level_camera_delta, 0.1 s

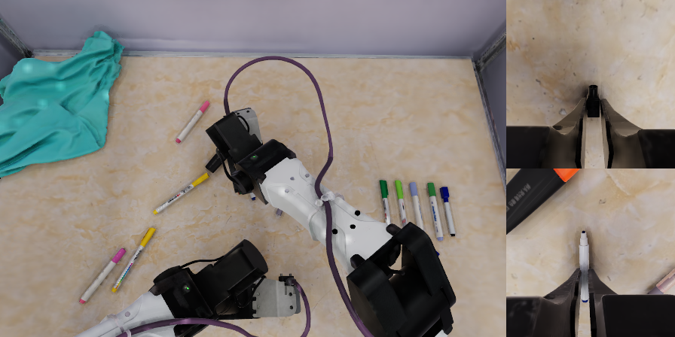R -12 730 253, -10 91 41, 97 -1 24, 8. L -33 730 16, 42 91 1, 4 -1 -100, 12. Camera 747, 0 93 36, 100 1 0

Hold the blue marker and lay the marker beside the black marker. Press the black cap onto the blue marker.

R501484496497499499492 L497478499501500501488
